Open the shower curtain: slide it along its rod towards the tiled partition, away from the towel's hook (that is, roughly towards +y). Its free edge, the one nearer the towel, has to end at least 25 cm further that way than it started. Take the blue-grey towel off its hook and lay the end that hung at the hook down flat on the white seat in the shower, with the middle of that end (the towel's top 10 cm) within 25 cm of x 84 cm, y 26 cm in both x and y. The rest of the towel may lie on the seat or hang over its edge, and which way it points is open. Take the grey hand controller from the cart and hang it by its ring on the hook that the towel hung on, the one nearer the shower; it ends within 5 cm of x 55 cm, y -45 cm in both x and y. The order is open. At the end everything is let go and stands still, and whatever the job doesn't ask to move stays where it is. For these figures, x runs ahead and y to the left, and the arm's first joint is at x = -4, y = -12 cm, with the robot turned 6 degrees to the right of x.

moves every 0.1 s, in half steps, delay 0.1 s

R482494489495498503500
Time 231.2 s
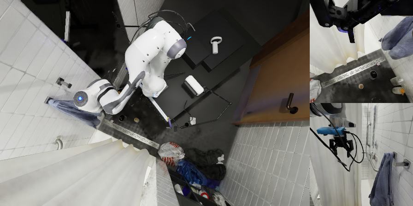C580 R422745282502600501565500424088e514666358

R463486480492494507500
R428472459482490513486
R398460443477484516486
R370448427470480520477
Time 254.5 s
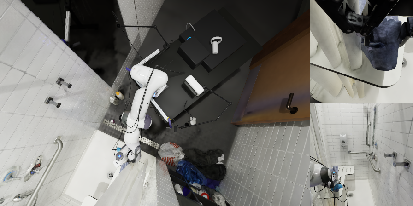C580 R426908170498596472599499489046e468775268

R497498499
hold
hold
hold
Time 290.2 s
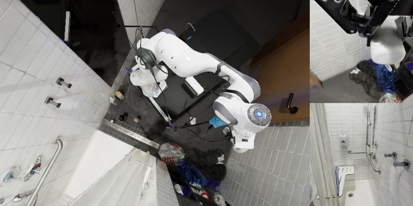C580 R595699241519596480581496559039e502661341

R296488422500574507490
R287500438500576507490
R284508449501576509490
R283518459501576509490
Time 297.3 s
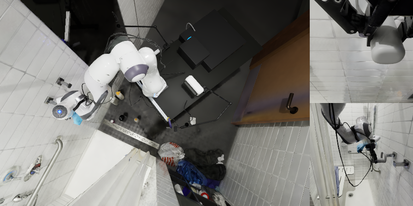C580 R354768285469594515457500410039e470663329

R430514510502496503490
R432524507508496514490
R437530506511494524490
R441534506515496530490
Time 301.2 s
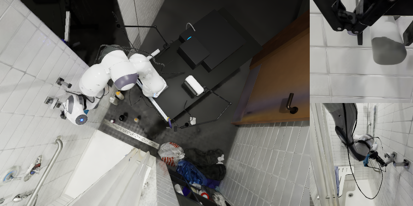C580 R333775292431565532459500409066e460668322

R561450474
R585430467
R598420469
R601418474
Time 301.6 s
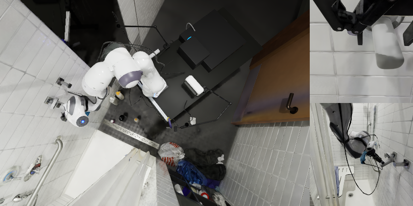C580 R339769287431565530459498409066e465666324

R586436485
R569452495
R545476506506502499500
R528490512506502499500
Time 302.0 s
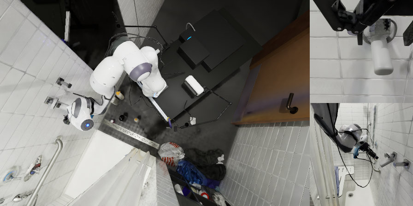C580 R350758282430565529459498409066e475662329

R516500512506502499500
R510502510506502499500
R508502509506502499500
R507500508
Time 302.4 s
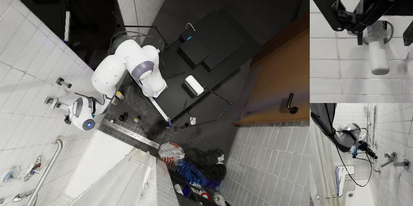C580 R352758282430565530459498409066e476662331

R506500506
R505500501
hold
hold
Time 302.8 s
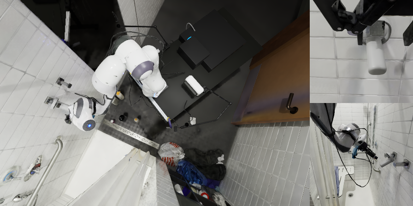C580 R352758283431565532459500409066e477662330

hold
hold
hold
hold
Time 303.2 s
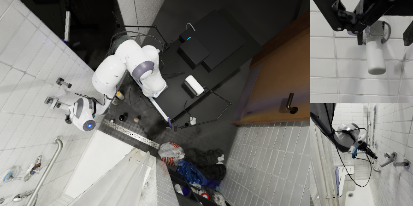C580 R353758283431565532459501409066e477662331

hold
hold
hold
hold
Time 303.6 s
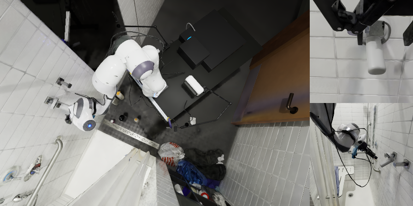C580 R353758283431565532459501409066e477662331

hold
hold
hold
hold
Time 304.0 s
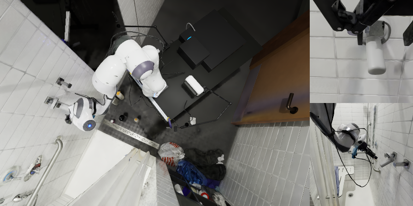C580 R353758283431565532459501409066e477662331

done
